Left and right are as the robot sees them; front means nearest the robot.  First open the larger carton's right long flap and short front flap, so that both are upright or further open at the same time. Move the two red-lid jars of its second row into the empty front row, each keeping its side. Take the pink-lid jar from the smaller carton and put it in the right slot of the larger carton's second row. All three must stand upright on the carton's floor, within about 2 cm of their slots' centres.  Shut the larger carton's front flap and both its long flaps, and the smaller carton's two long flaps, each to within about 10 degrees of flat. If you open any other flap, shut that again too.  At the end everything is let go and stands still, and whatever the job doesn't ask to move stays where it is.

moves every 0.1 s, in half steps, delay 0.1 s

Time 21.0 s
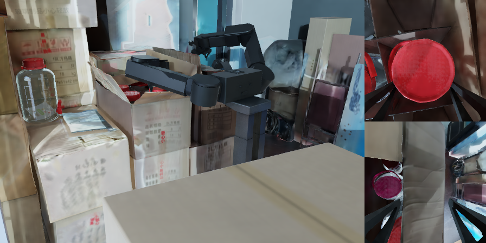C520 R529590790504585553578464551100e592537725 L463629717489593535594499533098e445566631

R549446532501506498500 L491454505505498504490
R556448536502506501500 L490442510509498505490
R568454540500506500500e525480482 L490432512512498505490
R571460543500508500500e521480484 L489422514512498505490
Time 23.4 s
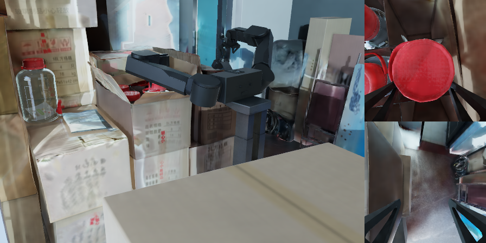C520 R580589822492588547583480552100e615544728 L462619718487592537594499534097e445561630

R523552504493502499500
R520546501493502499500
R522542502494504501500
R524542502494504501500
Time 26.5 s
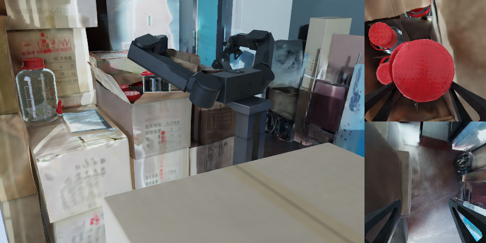C520 R584599824491589544584483552100e617548730 L461589717488593536595501530097e452544625

L500410513e538446495
L501408511506498499490e542442493
L495406509
L495416493504496501490
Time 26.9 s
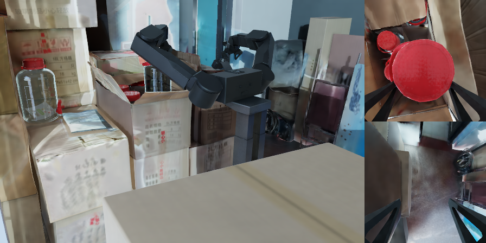C520 R584599824491589544584483552100e617548730 L463574718489592536596501528097e457537623

L502426478
L522450458
L529466443e504466441
L525482448e501474446
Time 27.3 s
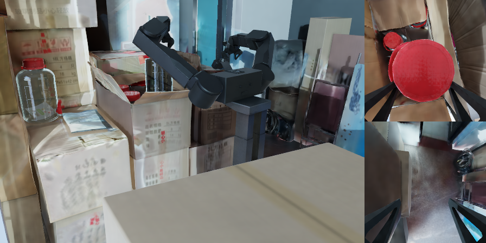C520 R584599824491589544584483552100e617548730 L466565711489592538595499530097e460531618

L525492445
L526504444
L529504436
L535498436
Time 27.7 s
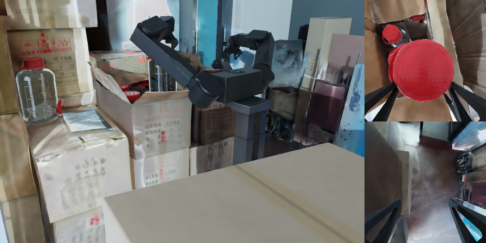C520 R584599824491589544584483552100e617548730 L472567700488593536595500530097e459528608

L539492437
L536490444
L533502444
L533512444e480516468
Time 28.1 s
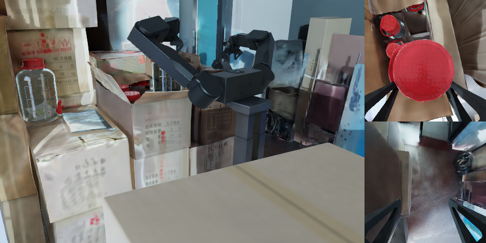C520 R584599824491589544584483552100e617548730 L479568688488592537595500530097e457528600

L523538459e468532489
L514562483
L503584497
L501584496
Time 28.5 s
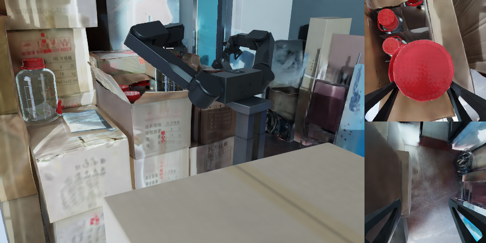C520 R584599824491589544584483552100e617548730 L482578682487591539596501530096e452533599

L503558497e468546523
L503556497e466552526
L503564503
L503570500500502497490
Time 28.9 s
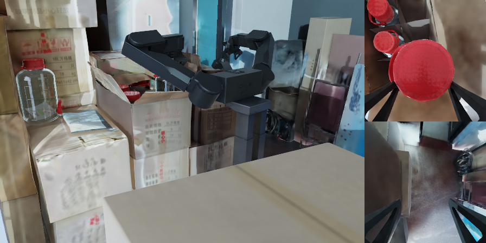C520 R584599824491589544584483552100e617548730 L482590682487592538596501530096e446542604

L501572498501502498490
L501572498
L503570497
L504572495501502498490e474566528
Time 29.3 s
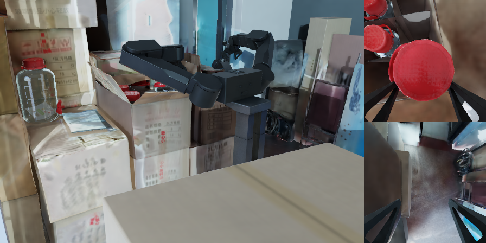C520 R584599824491589544584483552100e617548730 L482604682488591539596500529096e442552609

L503574500e476570529
L508578496501500496490
R480484483499494502500 L509570495
R461468465497486503500 L508568496502504501490
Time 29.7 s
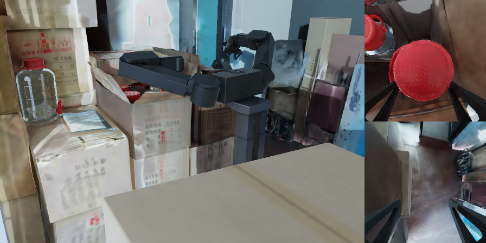C520 R584599823492590543584483552100e617548729 L482617682487589543595500530095e438563613

R448454459497482503500 L507564498
R444444458499480504500 L507562495498502499490
R438448456500478503500e510480485 L508554496
R433446455501478506500 L508548496500502500490
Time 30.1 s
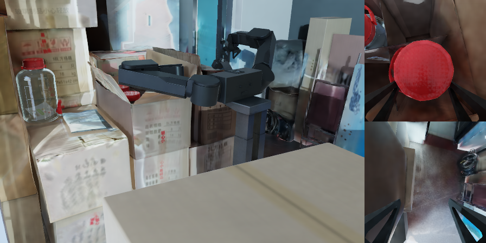C520 R577594815487592538578486561100e619545727 L482627682486588545595499530095e436571615

R432450454502476504500 L510536485497502500490
R436456452500476503500 L514544470490502497490
R430458450500476503500 L515548463485502496490
R425464446502476504500 L516550459483500496490e499516504
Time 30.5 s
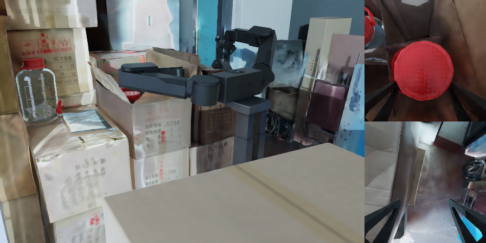C520 R568590808481592533570489571100e620543726 L482627682485586549596500529095e436573616

R423470442499474504500 L515556453481500495490
R429476444499474504500 L516556456479502493490
R430480447500474503500 L513554462481502495514
R426482442500474503500 L511554468481502495506
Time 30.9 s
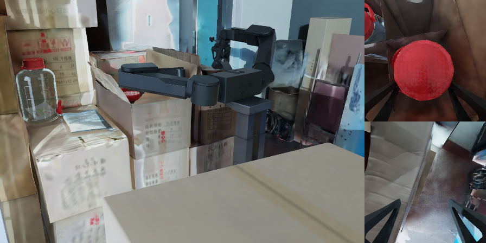C520 R557589798475593527559493580100e619541725 L483628679485586550595500530095e436573615

R429482444500476503500 L511552471481502495505
R429484441500474503500 L510520469481500495500
R431486443500474503500 L513486469484502494500
R431490443497476503500 L509456479491502498500
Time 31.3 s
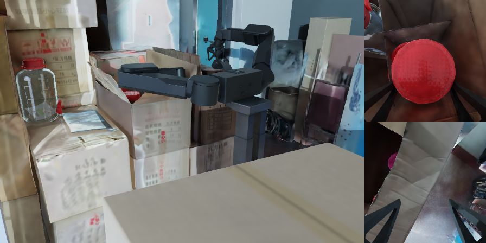C520 R547589789470593521548495588100e617540725 L483628675487589543595500531100e436571614

R429494441497474503500 L488458490494494498500
R426504442499474502500 L468476494490486497500
R434510445497476500500e478508511 L455492494487480494500
R437520451497478500500e477514515 L444504505488476495500
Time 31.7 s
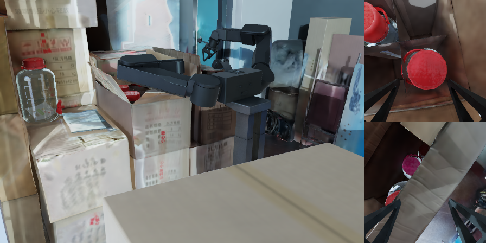C520 R535590780466593514535499594100e614540726 L479614676483588545593499536100e437563608

R439532460500482503500 L432524506485474493500
R446540465501484498500 L427534507482470493500
R450546472501486498500 L424530504484468492500
R456552484504490498500 L427528510485470493500
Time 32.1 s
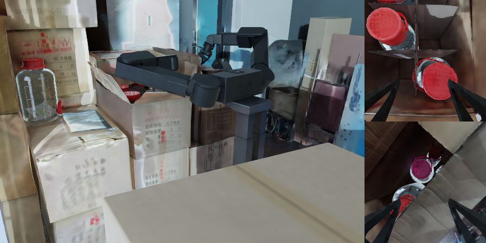C520 R526599775463592510527501596100e610544729 L466612680478589540586498552100e437560604

R463558488503492497500 L424530507485470493500
R465562489501494496500e472530521 L427532507485470493500
R466566490503494497500e471534523 L424532507485470493500
R466586488497492497500 L426534508485470493500
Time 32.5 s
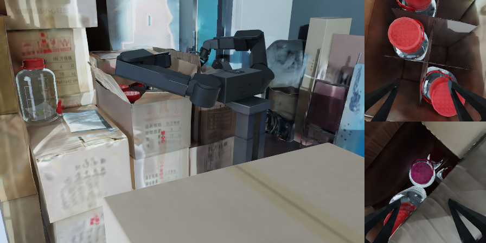C520 R523604776462592511527500596100e607546730 L451611684473590533574497567100e437558603

R500500500500500500500 L500500500500500500500
R500500500500500500500 L500500500500500500500
R487498503505498504500 L507514495494500498500
R496498499 L491536492489494494500
